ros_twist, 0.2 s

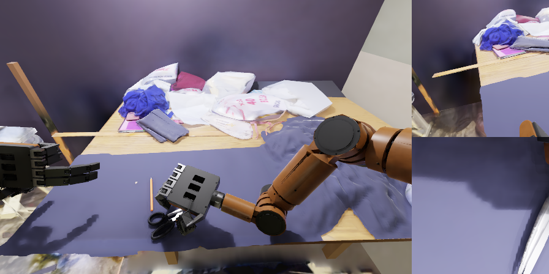R 431 102 34, 3 17 -99, -86 -49 -11, 55, tips -95 -73 149, -106 -128 153, -83 -147 152, -37 -90 43, -19 -109 35. L 545 512 129, 78 1 -63, 32 -86 39, 151, tips -94 46 167, -184 208 114, -160 232 110, -37 91 42, -18 109 35. Base. Camera 92 0 600, 80 -1 -60, -1 -100 0

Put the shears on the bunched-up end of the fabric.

right_twist: {linear: {x: 0.004, y: -0.002, z: -0.013}, angular: {x: 0.01, y: 0.01, z: -0.01}}
right_gripper: {position: 0.053}
right_thumb: {thumb_x: 0.000, thumb_y: 0.000, thumb_z: 0.000}
right_index: {index_x: 0.000, index_y: 0.000, index_z: 0.000}
right_middle: {middle_x: 0.000, middle_y: 0.000, middle_z: 0.000}
right_ring: {ring_x: 0.000, ring_y: 0.000, ring_z: 0.000}
right_little: {little_x: 0.000, little_y: 0.000, little_z: 0.000}
left_twist: {linear: {x: 0.000, y: 0.000, z: 0.000}, angular: {x: 0.00, y: 0.00, z: 0.00}}
left_gripper: {position: 0.151}
left_thumb: {thumb_x: 0.000, thumb_y: 0.000, thumb_z: 0.000}
left_index: {index_x: 0.000, index_y: 0.000, index_z: 0.000}
left_middle: {middle_x: 0.000, middle_y: 0.000, middle_z: 0.000}
left_ring: {ring_x: 0.000, ring_y: 0.000, ring_z: 0.000}
left_little: {little_x: 0.000, little_y: 0.000, little_z: 0.000}
cmd_vel: {linear: {x: 0.000, y: 0.000}, angular: {z: 0.00}}
